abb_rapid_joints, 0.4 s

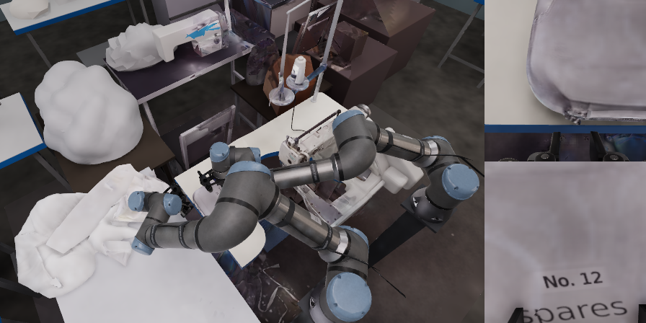R joints -37 -158 -41 -71 90 -32, 627 307 65, 0 1 -100, 100 -9 0, 88. L joints -55 -145 -75 -72 62 131, 682 469 36, 0 -57 -82, -100 1 0, 27. Camera 66 626 1201, 46 -35 -81, -62 -79 -1
T_ROB_R: MoveAbsJ [-37.1,-158.0,-40.6,-71.2,90.2,-32.2], vmax, fine, tool0;
T_ROB_R: g_MoveTo 87.6;
T_ROB_L: MoveAbsJ [-55.1,-144.8,-74.9,-72.0,62.4,130.5], vmax, fine, tool0;
T_ROB_L: g_MoveTo 26.7;

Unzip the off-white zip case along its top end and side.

T_ROB_R: MoveAbsJ [-37.0,-158.1,-40.8,-71.3,90.2,-32.1], vmax, fine, tool0;
T_ROB_R: g_MoveTo 87.5;
T_ROB_L: MoveAbsJ [-55.8,-144.9,-75.2,-71.5,61.6,129.5], vmax, fine, tool0;
T_ROB_L: g_MoveTo 21.2;
